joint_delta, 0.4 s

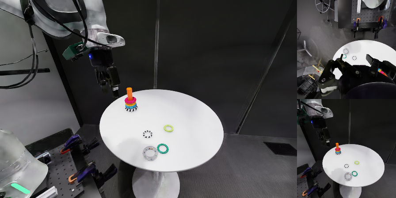R joints -8 -34 -1 -149 -15 115 -1, 352 -107 342, -4 -23 -97, 0 97 -23, 87. Camera 198 -488 544, 59 64 -49, 73 -68 0

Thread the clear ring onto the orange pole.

R488602477543514512510500
